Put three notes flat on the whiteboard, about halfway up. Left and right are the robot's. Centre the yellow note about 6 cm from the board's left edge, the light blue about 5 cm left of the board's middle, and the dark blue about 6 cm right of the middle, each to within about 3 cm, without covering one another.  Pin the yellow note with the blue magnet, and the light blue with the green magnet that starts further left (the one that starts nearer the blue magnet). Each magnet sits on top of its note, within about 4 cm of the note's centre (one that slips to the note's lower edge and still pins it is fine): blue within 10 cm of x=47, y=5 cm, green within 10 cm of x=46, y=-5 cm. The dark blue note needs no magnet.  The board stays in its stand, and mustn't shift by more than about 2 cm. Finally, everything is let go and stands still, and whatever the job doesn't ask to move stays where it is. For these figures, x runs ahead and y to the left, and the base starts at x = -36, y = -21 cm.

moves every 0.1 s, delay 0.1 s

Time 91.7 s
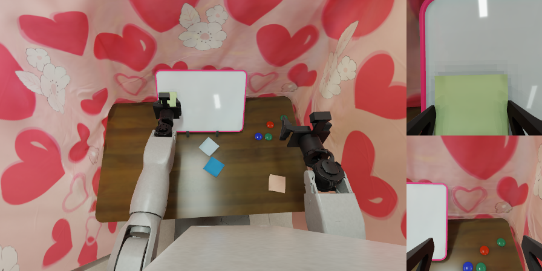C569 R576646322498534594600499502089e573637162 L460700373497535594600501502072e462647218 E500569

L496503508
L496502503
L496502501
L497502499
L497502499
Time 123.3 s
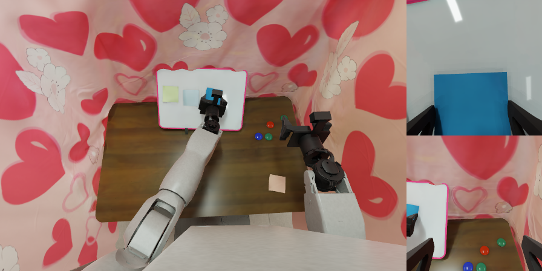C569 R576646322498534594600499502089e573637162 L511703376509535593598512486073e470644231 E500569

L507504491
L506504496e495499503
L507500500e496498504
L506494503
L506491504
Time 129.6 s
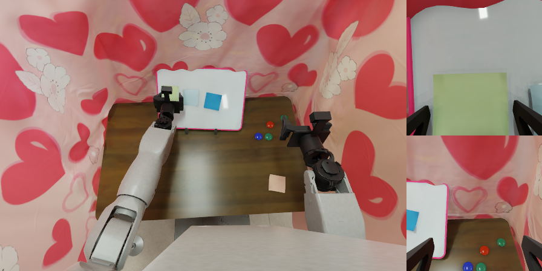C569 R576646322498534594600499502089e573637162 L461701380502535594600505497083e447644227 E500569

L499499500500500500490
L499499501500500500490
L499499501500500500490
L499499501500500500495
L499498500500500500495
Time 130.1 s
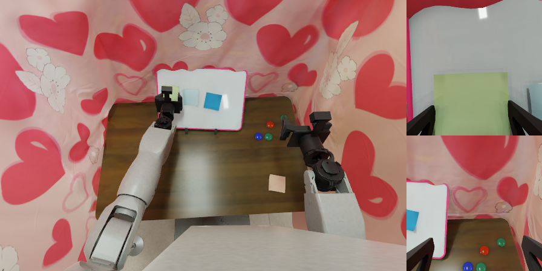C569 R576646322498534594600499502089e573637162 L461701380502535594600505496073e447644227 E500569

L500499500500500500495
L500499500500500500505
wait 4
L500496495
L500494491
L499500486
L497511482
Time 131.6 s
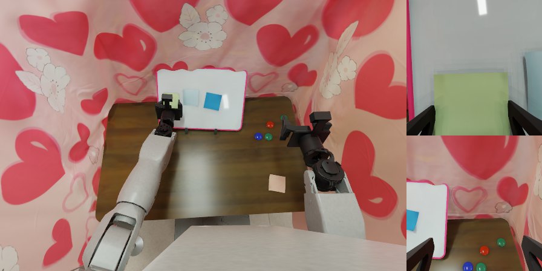C569 R576646322498534594600499502089e573637162 L461706374502536593600504496073e447645223 E500569

L501496502
L501498500
hold
hold
L500499500500500500518
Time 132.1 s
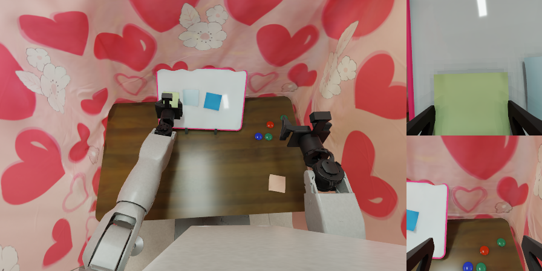C569 R576646322498534594600499502089e573637162 L461705374502535594600504496073e447645223 E500569

L500499500500500500518
L500499500500500500512
hold
hold
hold
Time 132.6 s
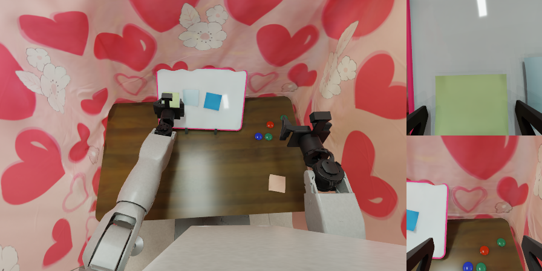C569 R576646322498534594600499502089e573637162 L461705374502535594600504496089e447645223 E500569

hold
L498492490
L497484481
L488482464497498499500
L478488451493495499500
L472494442490492499500
L483499460493495499500
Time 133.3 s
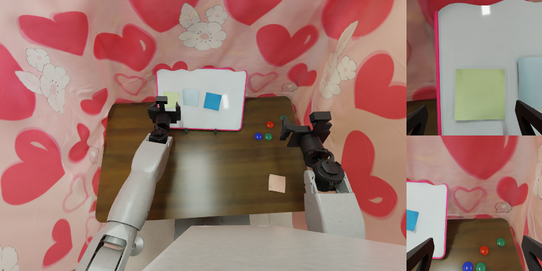C569 R576646322498534594600499502089e573637162 L456696362498539592600503501089e443645208 E500569

L484499460492495498500
L476496452489491497500
L467492443487488497500
L468502437486489497500
L472504438487490496500e510490452
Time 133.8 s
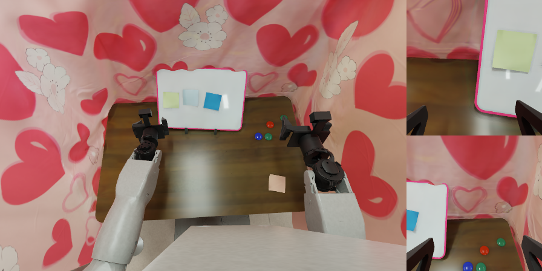C569 R576646322498534594600499502089e573637162 L443694339486555583599500516089e440643188 E500569

Re506498499 L475501445490492497500e509489457
Re506498499 L481499452492494497500
L488499461495498498500
L488497469
R499512503 L492499482
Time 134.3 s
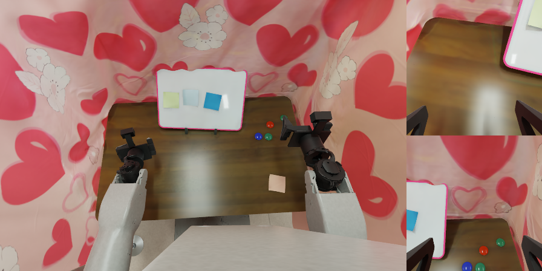C569 R577645322498534594600499502089e574637163 L432694315480566572596500526089e442639170 E500569

R498525507 L499500493
R496545512499500500490
R496554516500500500490 L501498501
R496560518496504502487 L500498501
R497562518492508504492
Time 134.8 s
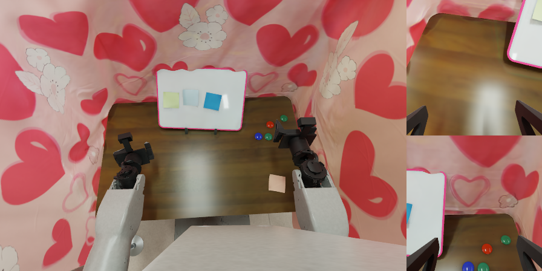C569 R576665326499535594600499502077e572639167 L431694312480567572596499527089e441637166 E500569

R494555519487515507490
R493550518484519509494
R491543517483521511492e463507541
R490539517482521512495e469506544
R494536516482519510493
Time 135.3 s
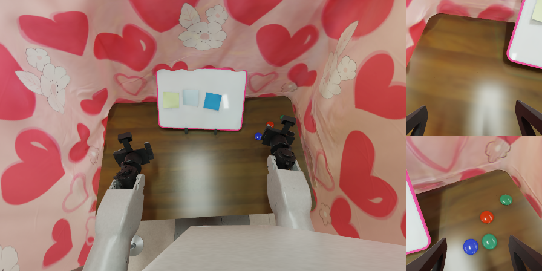C569 R573693333518559578595509471061e555643182 L431694312481567572596499527089e441637166 E500569

R500518511491512505500e486502529 Le502499500
R491503507498503503500e508502510 Le502499500
R496516505492507504500
R510518500491509502500e500501518 Le501499500
R500506504497504502500e510502510 Le501499500
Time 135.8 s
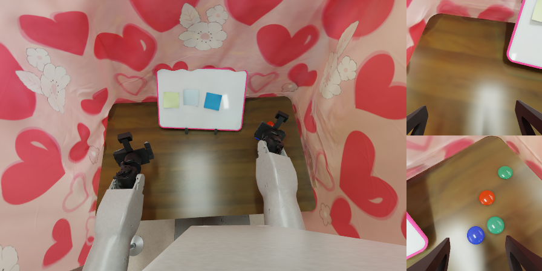C569 R574704335528574561586509451056e550645195 L431694312481566572596499526089e441637166 E500569

R488511512495506506500
R503516505492509503500e500500522 Le501499500
R501507505496504502500e511501512 Le501499500
R493511512495506504500
R503517503493508503500e498499522 Le500499500
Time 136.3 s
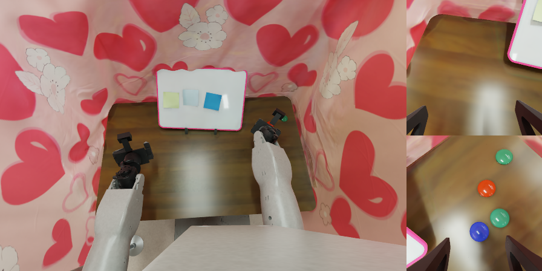C569 R571710338528580552581509442056e551645204 L430694312480566572596500526089e441637166 E500569

R498526507491510505500
R491511511496504504500e504499521 Le500499500
R496524508492509504500
R501523508494507502500
R501528504494506502500
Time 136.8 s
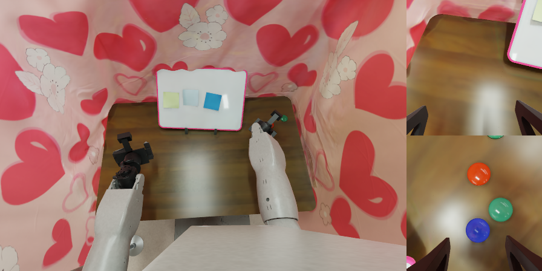C569 R571723340530588536571505429056e549645215 L430694312481566572596500526089e441637166 E500569

R498510505
R497502502e504499503
R499498500e504500499
hold
R503499499
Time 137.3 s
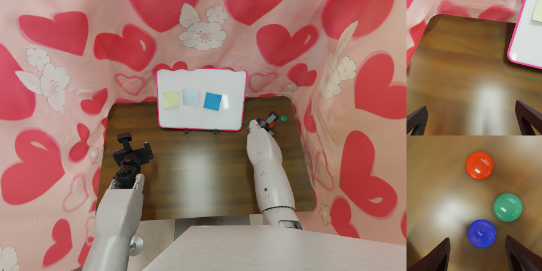C569 R569727341529590532568504427056e548644221 L430694312481566572596500526089e441637166 E500569

R503499499
hold
hold
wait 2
R501508500
R502515499
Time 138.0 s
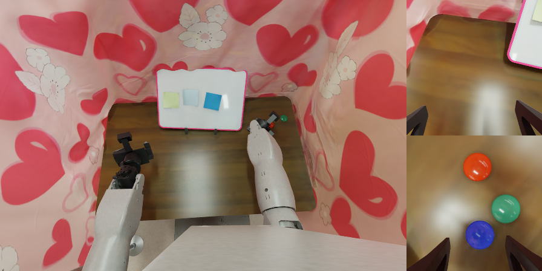C569 R570728341530590532568504427056e549644221 L430694312481566572596500526089e441637166 E500569

R502516499
R501513500
R499510502e510500503
R499507504e510500503
R503504503
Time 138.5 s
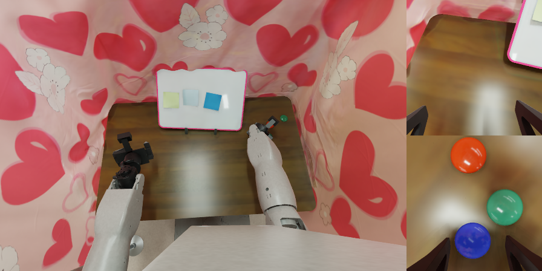C569 R571735339530590531567503426056e551645223 L430694312481566572596500526089e441637166 E500569

R501503502
R499504502
R498506502
R498506502
R498505503e507500502
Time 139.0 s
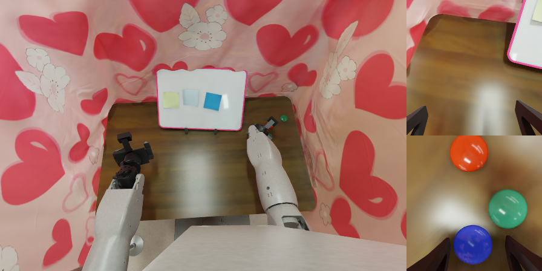C569 R571737339531590531567502426055e553645224 L430694312481566572596500526089e441637166 E500569

R498505502502499502495e508500501
R501505502502499502495
R501504501501499502490
R502502502501500502490
R502502500500500501490
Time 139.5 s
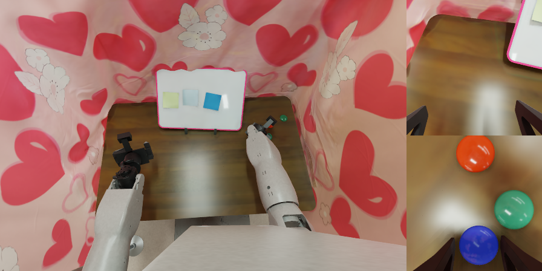C569 R570737341529590533568504427043e554645224 L430694312481566572596500526089e441637166 E500569

R503502498500500500490
R503502498500500500490
R503502498499500500490
R503502497499500500495
R503502498500500500495
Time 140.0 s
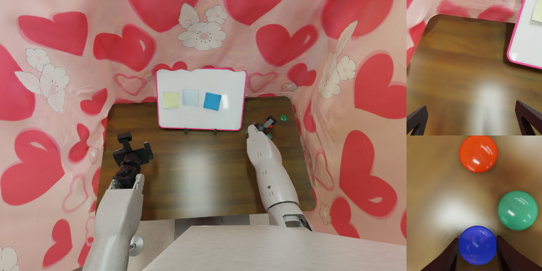C569 R570737341529590533568506427037e555645224 L430694312481566572596500526089e441637166 E500569

R503502498500500499495
R503502498499500499505
R502502498
R502502498
R502502498
R503502498
R502502498
R502502498
R502502498
R502502498
R502502498
R502502498
R502502498
R498490499
R493478500
R474466504502494498500
R455459511506488497500
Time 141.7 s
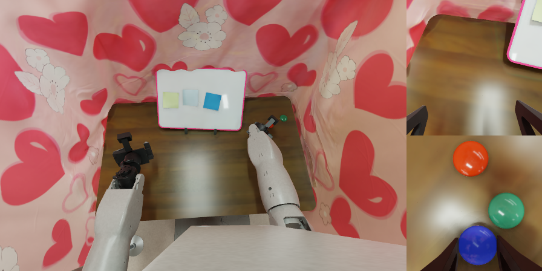C569 R571733340531589532568503427037e554645222 L430694312481566572596500526089e441637166 E500569

R438460512508481494500
R433464511509478493500
R439470511509475491500
R446473512510474490500
R452476514510474489500
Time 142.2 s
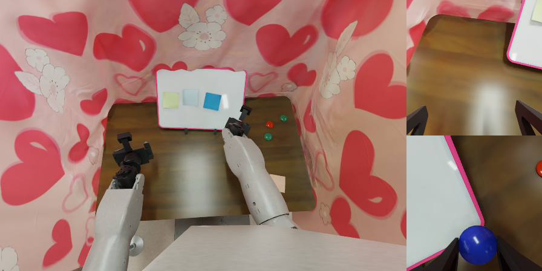C569 R539716346525579556591501458037e553646215 L430694312481566572596500526089e441637166 E500569

R456477514511475489500
R453478516511475489500
R453477518511475489500
R449478519511474490500
R449479519511474490500
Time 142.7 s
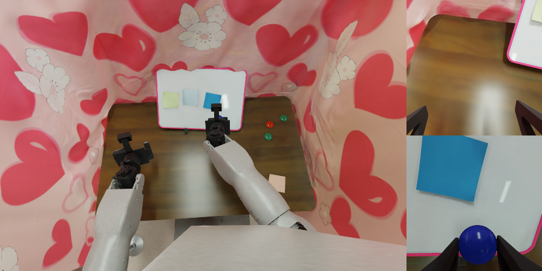C569 R514707351508564577599486502037e563646219 L430694312481566572596500526089e441637166 E500569

R448480521511474489500
R446480523511475489500
R442479526511476490500e493490539
R438479527511477491500
R437483524508481494500
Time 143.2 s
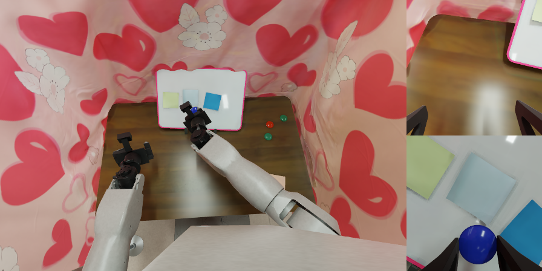C569 R487702359481550584584464540037e565643235 L430694312481566572596500526089e441637166 E500569

R440484525506485495500
R450488524504492498500
R457492523503496500500
R468498519
R478503516
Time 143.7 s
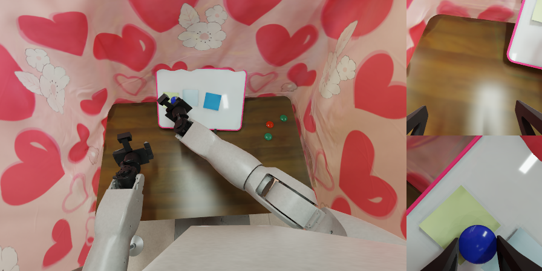C569 R465699370470545584574456551037e552637250 L430694312481566572596500526089e441637166 E500569

R487501508
R493498503
R496496500
R496496500
R496496500
R496496500
R496497499
R497497499
R498498500
R499498500
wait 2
R498503504
R496507509
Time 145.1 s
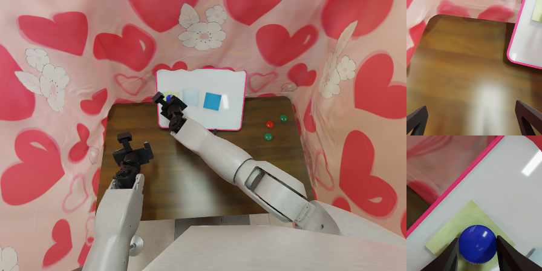C569 R460701373468545584573456552037e545633254 L430694312481566572596500526089e441637166 E500569

R497508509
R496501509
R497498506
R499499503
hold
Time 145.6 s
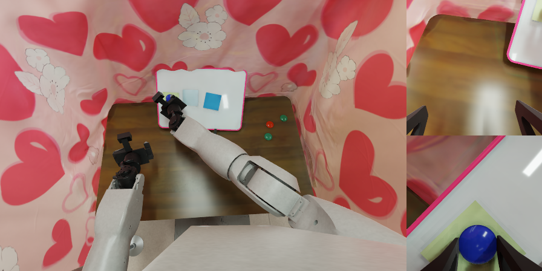C569 R459704375468545583573455552037e540631257 L430694312481566572596500526089e441637166 E500569

Re503497505
Re503497505
R502498503
R503498503
hold
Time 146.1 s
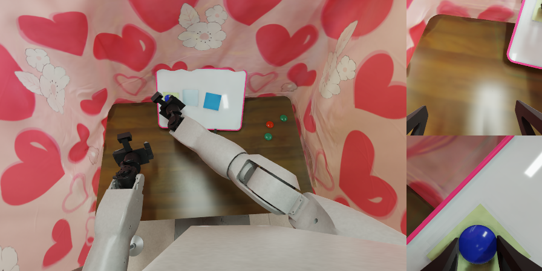C569 R458704375467545583573456553037e540630258 L430694312481566572596500526089e441637166 E500569

hold
hold
hold
hold
hold
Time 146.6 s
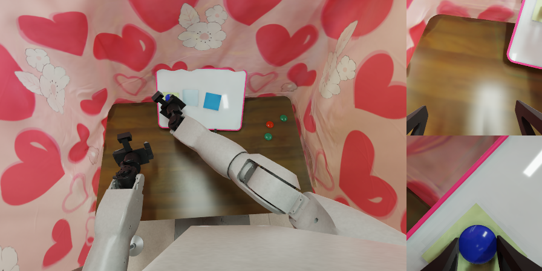C569 R458704376468545583573456552037e540630258 L430694312481566572596500526089e441637166 E500569

hold
R500499500499501500518
R500499500499501500518
R499499500500500499512
hold
hold
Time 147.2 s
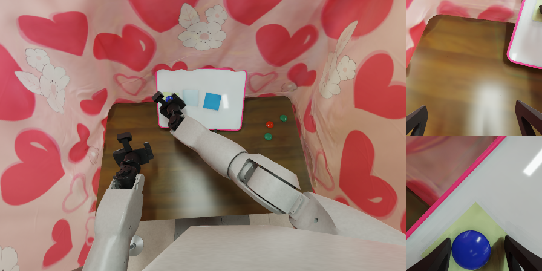C569 R459704376468545583573456552054e541630258 L430694312481566572596500526089e441637166 E500569

hold
hold
R507493491
R513486482
R532487475499502502500
R553500469497503501500
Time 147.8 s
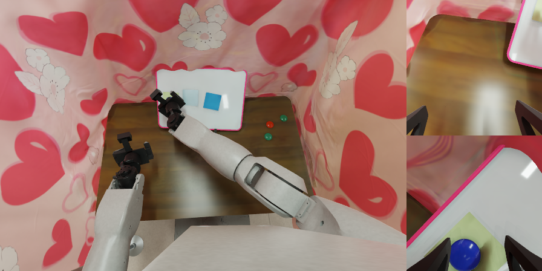C569 R459697373468544584574456551054e548634254 L430694312481566572596500526089e441637166 E500569

R568508469495509503500
R575509472492515505500e549518458
R571510474490518507500
R563511474490519508500
R557510475489521510500
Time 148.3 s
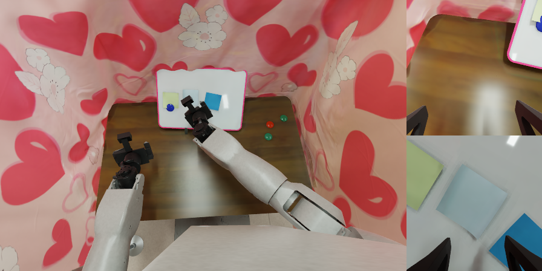C569 R491699363482551584585465540054e570642239 L430694312481566572596500526089e441637166 E500569

R557511476488523511500
R556513477487524511500
R554514479488523510500e485504465
R550514480488523511500e480503469
R547514479488524512500
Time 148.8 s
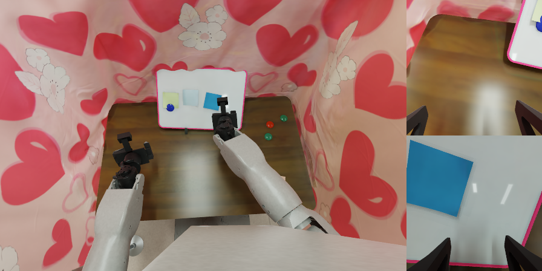C569 R527705354509568573599487500054e570646221 L430694312481566572596500526089e441637166 E500569

R549515480488523512500
R551515482488523511500
R555516484489522510500
R555517486490521509500
R553519487491518508500
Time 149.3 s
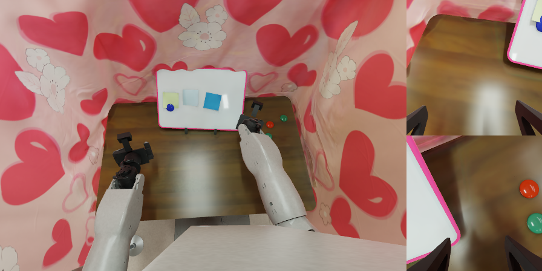C569 R557713346521584550591501460054e563647215 L430694312481566572596500526089e441637166 E500569

R552521487492515507500
R544521490495509505500
R537519493498505502500
R528518496
R520518497
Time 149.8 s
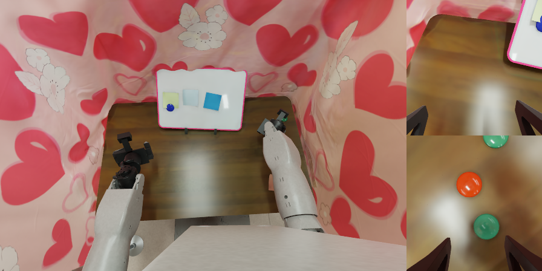C569 R580724341523590536581503442054e564647217 L430694312481566572596500526089e441637166 E500569

R509510499
R503502501
R500497503
R499497503
R499498502
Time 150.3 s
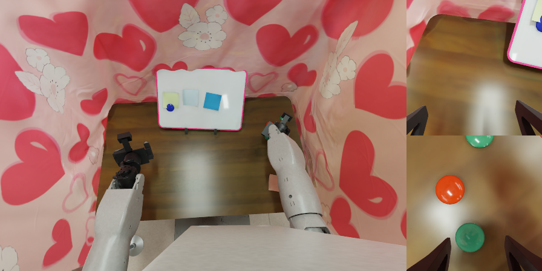C569 R585728340524590536581502441054e568647217 L430694312481566572596500526089e441637166 E500569

R498498502
R499498501
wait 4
R497508501
R495515502
R494516501
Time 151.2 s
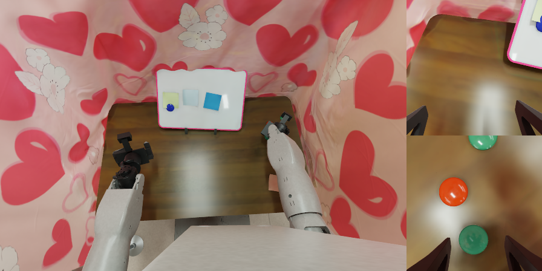C569 R584730341523590537581504441054e568647218 L430694312481566572596500526089e441637166 E500569

R497512500
R499509501
R500508501
R500506501
R501506500
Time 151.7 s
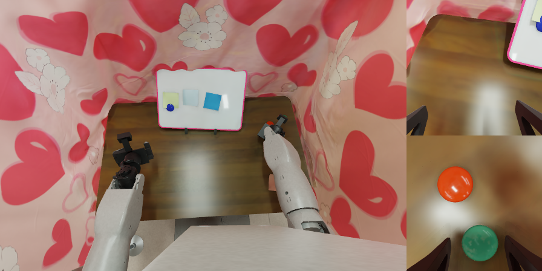C569 R583735341522590537581504441054e567646220 L430694312481566572596500526089e441637166 E500569

R502506500
R502506500
R501506500
R501504500500499500495
R501503500501499500495
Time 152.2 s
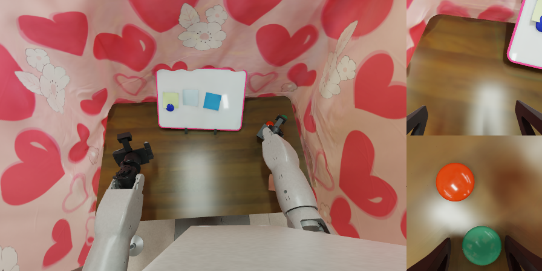C569 R582737341523590537581504441054e567646221 L430694312481566572596500526089e441637166 E500569

R501504499500500500490
R503504498500500500490
R503503497499500500490
R503503496499500500490
R503502497499500500490
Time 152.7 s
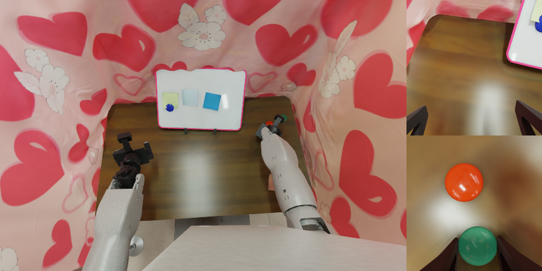C569 R580737342521590538582505442038e567646222 L430694312480566572596500526089e441637166 E500569

R502502497499500500490
R503502497499500499495
R503502498499500499495
R502502497499500500495
R502502497499500500505
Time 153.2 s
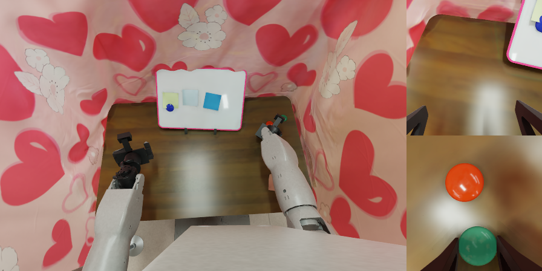C569 R580737342521590538582505442038e567646222 L430694312481566572596500526089e441637166 E500569

R503502497
R503502497
R502502497
R502502498
R503502497
R502502497
R503502497
R502502498
R502502498
R502502497
R502502497
R499490498
R495479499
R480466503503496498500
R464460508506491497500
R450461510508486495500
R444465510510484493500
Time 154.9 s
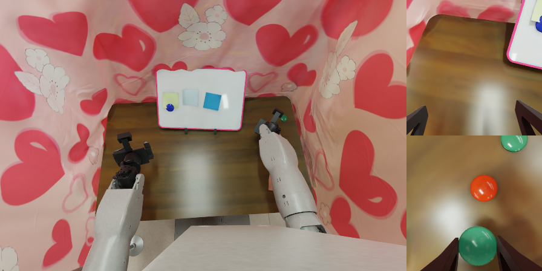C569 R573724345522587545586505449037e566647217 L430694312481566572596500526089e441637166 E500569

R445467512512481492500
R446469514513479492500
R453472515514479490500
R453474516515479489500
R452474519515478490500
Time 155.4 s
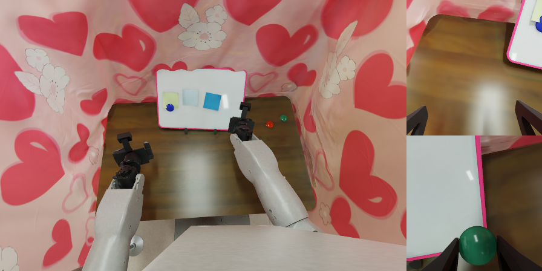C569 R540710350511572569599499485037e569647214 L430694312481566572596500526089e441637166 E500569

R450474522516478490500
R449476523515479490500e504497522
R446478523514480491500e498496526
R443481523513482492500
R443480527512483493500
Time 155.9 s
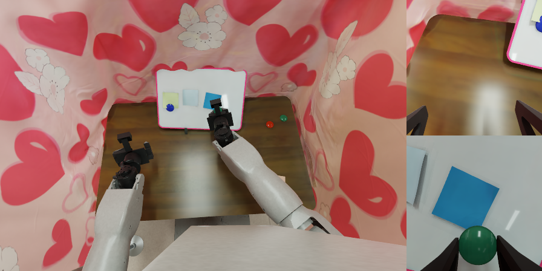C569 R513700359491551586596481521037e572646223 L430694312481566572596500526089e441637166 E500569

R448483527509487494500
R453486527508490496500
R460492525505494498500
R467497523502497499500
R478501520
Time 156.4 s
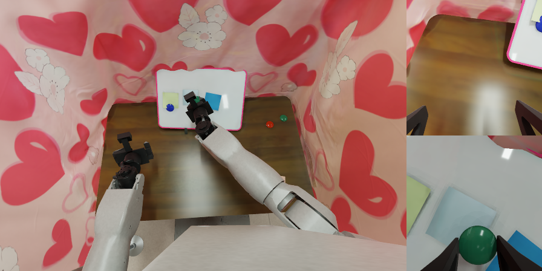C569 R489697370478541588589470536037e564643238 L430694312481566572596500526089e441637166 E500569

R486505517
R493503510
R498500504
R501497502
R501498501
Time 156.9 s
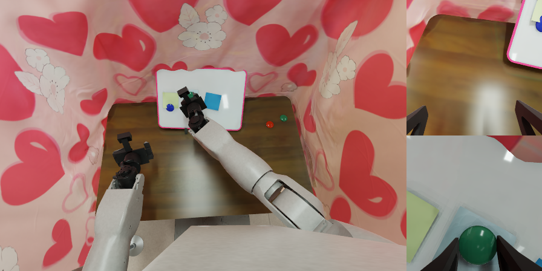C569 R483698375477540589588471536037e556640245 L430694312481566572596500526089e441637166 E500569

R500498500
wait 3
R501501506
R501504513
R501506512
R498502510
R495498505
